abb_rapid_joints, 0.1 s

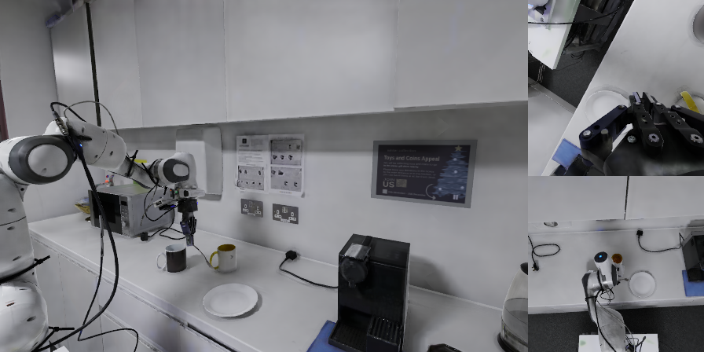R joints -7 -3 13 -115 -11 103 64, 500 10 181, -14 -21 -97, 81 54 -24, 12. Camera -102 -773 562, 80 58 -14, 58 -81 -1
MoveAbsJ [-6.9,-2.8,13.0,-114.9,-10.7,102.7,64.4], vmax, fine, tool0;
g_MoveTo 11.5;

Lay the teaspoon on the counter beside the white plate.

MoveAbsJ [-9.1,5.8,10.2,-107.4,-18.8,97.6,81.0], vmax, fine, tool0;
g_MoveTo 0.0;
